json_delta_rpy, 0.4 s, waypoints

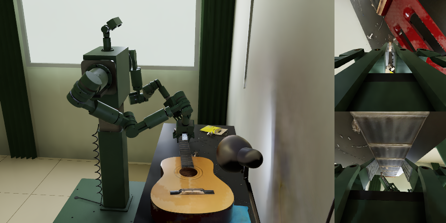R 431 -49 85, -9 64 -76, -99 -14 0, 51. L 451 130 94, 60 -35 -72, -60 39 -69, 6. Camera 522 -1773 891, -10 93 -34, 99 11 0

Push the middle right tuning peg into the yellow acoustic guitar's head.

{"right": {"position": {"x": -0.1, "y": -0.6, "z": -0.4}, "rotation": {"roll": 0.0, "pitch": -0.2, "yaw": 0.1}, "grip": 0.53}, "left": {"position": {"x": -11.5, "y": -1.7, "z": -1.1}, "rotation": {"roll": -0.3, "pitch": 0.3, "yaw": 0.2}, "grip": 0.00}}
